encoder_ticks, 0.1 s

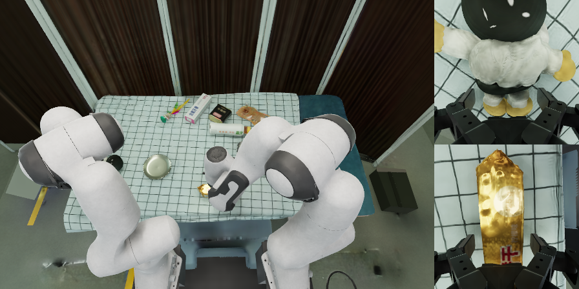R joints 17 9 23 -159 -13 167 108, 274 14 37, -1 1 -100, -98 17 1, 75. L joints 20 21 18 -138 -17 157 66, 375 568 33, 0 0 -100, -85 -53 0, 85. Camera -154 18 1123, 52 -1 -85, -3 -100 -1
2247,2149,2312,240,1901,3945,3273,75,2273,2289,2255,478,1850,3839,2794,85

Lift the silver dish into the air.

2183,2013,2410,235,2188,3828,3072,75,2233,2213,2307,465,1914,3778,2737,85
